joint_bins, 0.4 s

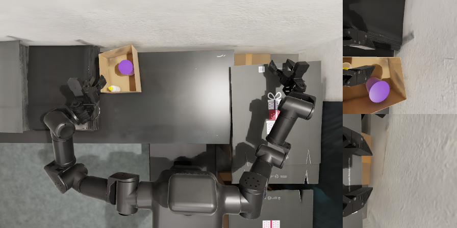R joints -18 -34 -16 -87 -7 59 33, 588 -526 63, 71 3 -70, 5 -100 0, 81. L joints 4 67 25 -111 108 68 44, 483 450 190, 61 6 -79, 9 -100 -1, 42. Camera 374 39 1149, -8 3 -100, 0 -100 -3

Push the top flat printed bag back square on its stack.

112 133 140 166 133 101 125 189 128 128 128 128 128 128 128 95
